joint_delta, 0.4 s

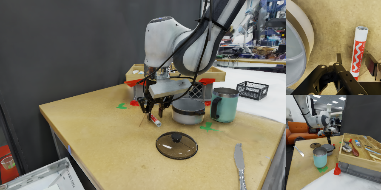R joints 7 44 4 -106 -27 156 61, 646 115 18, 15 -11 -98, 49 87 -2, 46. Camera 323 564 304, 61 -72 -34, -77 -64 -4

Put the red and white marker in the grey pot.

R504505496499484522524499
